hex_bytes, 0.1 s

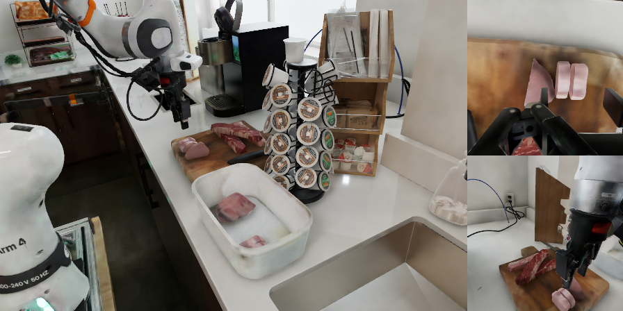R -192 376 875, -1 100 4, -51 -3 86, 60. Camera 512, -4 50 87, 100 8 0

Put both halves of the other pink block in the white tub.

7FD81482B800800800506
